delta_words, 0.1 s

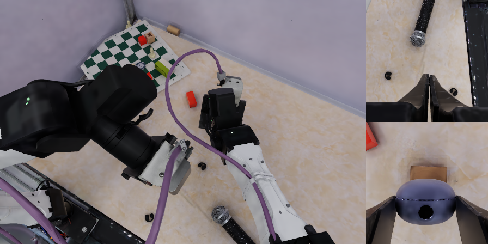R 116 667 302, 12 71 69, 98 0 -17, 65. L -14 437 69, 71 54 -45, -54 -1 -84, 0. Camera 753, 1 92 40, 100 -1 0

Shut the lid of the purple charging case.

R right 6 down 8 away 14 tipnear 2 cw 1 close 41 L right 0
